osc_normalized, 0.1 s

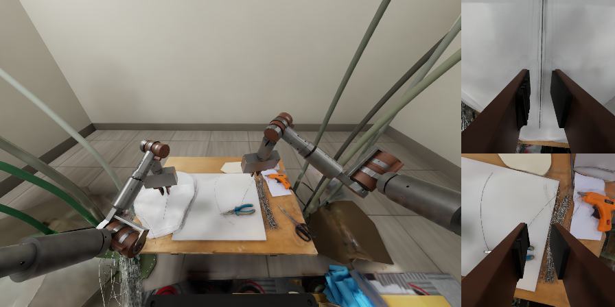R 682 -113 174, 33 8 -94, 22 -98 0, 22. L 666 330 58, 0 0 -100, 16 -99 0, 20. Base. Camera 152 2 699, 79 0 -61, 0 -100 0

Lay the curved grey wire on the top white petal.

[0.000, 0.000, 0.000, 0.000, 0.000, 0.000, 0.43, 0.014, -0.094, 0.005, -0.011, -0.010, 0.014, 0.44, 0.000, 0.000, 0.000]
